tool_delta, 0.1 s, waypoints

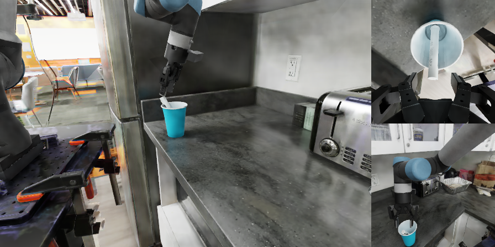R -72 136 740, -32 94 11, -32 1 -95, 54. Camera 308, -1 34 94, 100 4 0

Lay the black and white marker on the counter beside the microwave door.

R499500505500500501487
